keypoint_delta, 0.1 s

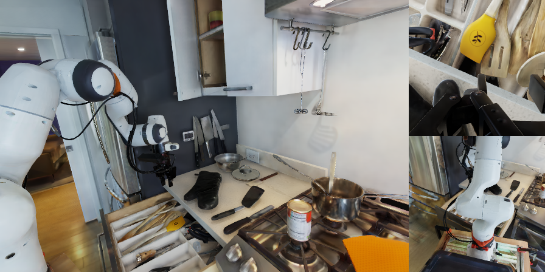R -228 461 916, 5 99 -11, -82 10 56, 48. Camera 566, -2 24 97, 100 9 0

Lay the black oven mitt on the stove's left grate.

R515499541530490505531503484
